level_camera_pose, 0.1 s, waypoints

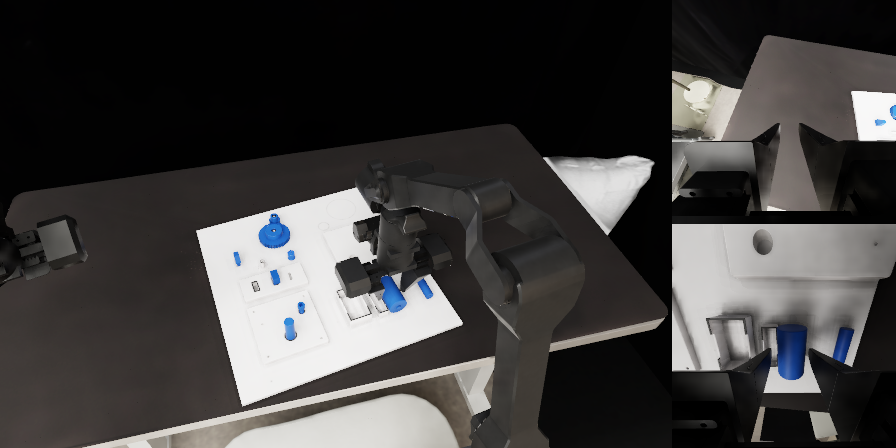R 93 672 484, 1 100 -1, 93 0 36, 43. L -428 507 404, -25 81 53, 90 -1 44, 22. Camera 708, 0 72 69, 100 0 0
R523668371501600499593500536043 L393627351475581553590499544022

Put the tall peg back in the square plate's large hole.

R523664371500600499593500537043
